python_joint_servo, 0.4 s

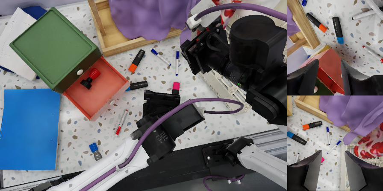R joints 24 71 80 -41 2 -11, 332 -165 304, 78 33 -53, 48 -86 17, 47. L joints -69 107 94 -54 -28 43, 242 -38 161, 55 -14 -82, -79 23 -57, 43. Camera 147 -4 758, 18 -3 -98, -21 -98 0
right.servo_j([0.423, 1.243, 1.402, -0.711, 0.029, -0.192])
right.gripper.move(0.047)
left.servo_j([-1.200, 1.871, 1.633, -0.949, -0.488, 0.751])
left.gripper.move(0.043)

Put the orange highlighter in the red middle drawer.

right.servo_j([0.254, 1.152, 1.362, -0.645, -0.007, -0.008])
right.gripper.move(0.045)
left.servo_j([-1.048, 2.094, 2.004, -1.122, -0.337, 0.477])
